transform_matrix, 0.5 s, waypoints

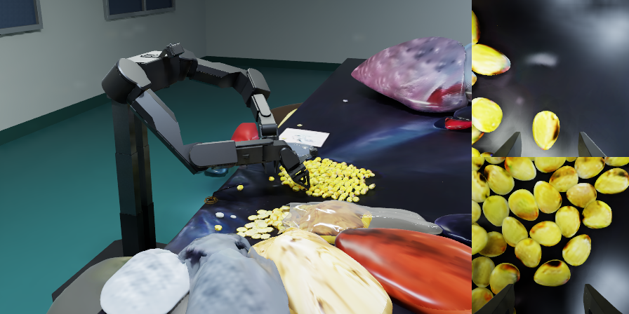R 596 61 48, 47 30 -83, 52 -86 -1, 45. L 433 151 44, 18 -29 -94, -86 -51 -1, 37. Camera 951 -1663 790, -32 88 -34, 94 35 0
right matrix: 0.714 0.516 0.474 0.596 0.421 -0.857 0.298 0.061 0.559 -0.014 -0.829 0.048; gripper: 0.045
left matrix: 0.475 -0.862 0.180 0.433 -0.812 -0.507 -0.289 0.151 0.340 -0.009 -0.940 0.044; gripper: 0.037

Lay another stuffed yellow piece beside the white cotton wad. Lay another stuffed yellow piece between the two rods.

right matrix: 0.717 0.504 0.481 0.604 0.418 -0.864 0.281 0.060 0.557 -0.001 -0.830 0.028; gripper: 0.046
left matrix: 0.476 -0.861 0.179 0.435 -0.811 -0.508 -0.290 0.156 0.341 -0.007 -0.940 0.029; gripper: 0.038
